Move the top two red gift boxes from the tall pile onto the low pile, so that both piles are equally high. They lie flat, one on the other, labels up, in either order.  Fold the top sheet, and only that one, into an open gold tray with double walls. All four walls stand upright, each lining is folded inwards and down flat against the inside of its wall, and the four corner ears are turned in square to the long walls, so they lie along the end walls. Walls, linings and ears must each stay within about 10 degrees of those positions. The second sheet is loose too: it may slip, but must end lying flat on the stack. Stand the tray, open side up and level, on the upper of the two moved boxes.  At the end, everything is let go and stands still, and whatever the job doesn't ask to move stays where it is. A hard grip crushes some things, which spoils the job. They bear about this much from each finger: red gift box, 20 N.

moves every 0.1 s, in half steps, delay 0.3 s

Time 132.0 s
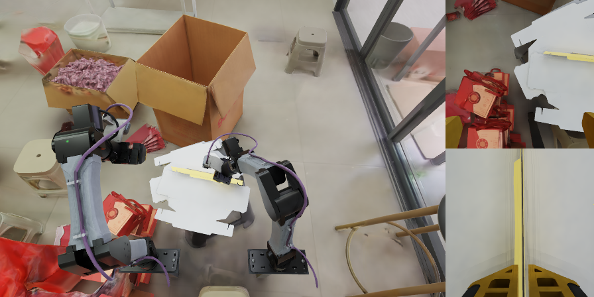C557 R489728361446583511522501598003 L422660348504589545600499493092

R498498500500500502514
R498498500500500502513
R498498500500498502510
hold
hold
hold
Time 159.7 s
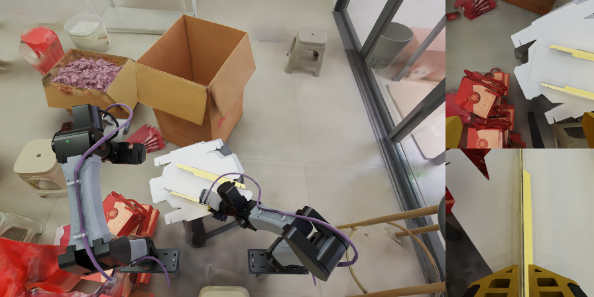C557 R485726330437572530534490594003 L422660348504589545600499493092

R491498477488490507497
R492498482488490507497
R494498484490492506497
R493498488493494504497
R494496492497496503497
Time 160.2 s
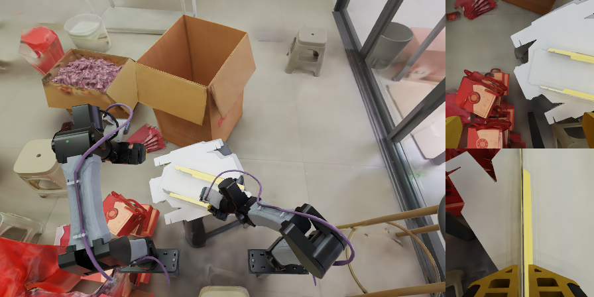C557 R485726328435572524532497595003 L422660348504589545600499493092

R495496497
R498496501
R497496503
R499496506
R497496505
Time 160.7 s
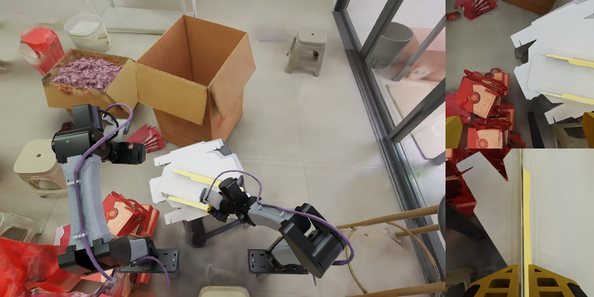C557 R484727326434572519529502596003 L422660348504589545600499493092

R499496506
R497496505
R499496506
R499496506
R499496506
R497496503
R497496503
R499496504
R499496506
R499496506
R499496504
R499496504
R499496504502498500497 L509528506494496492483
R499496504 L515558512486494482483
R499494504502496500497 L519568513485492480491
R501496502502492500497 L523574522484490473482
R504498501500490500497 L528576530485490469482
R505500495498488500497 L526568529486492472490
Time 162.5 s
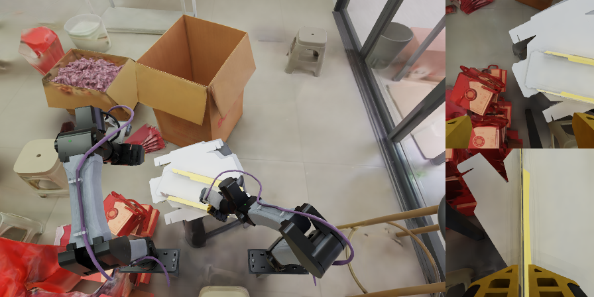C557 R484726326433572519529501596003 L423664347505591541600496495076

R507502489496482499497 L528574528485490469482
R508508485495478497497 L530576528486490467482
R511512482493478496497 L529570524487490470491
R509514480493474496497 L531574526483490469482
R512514478491472496497 L532578527484488467482
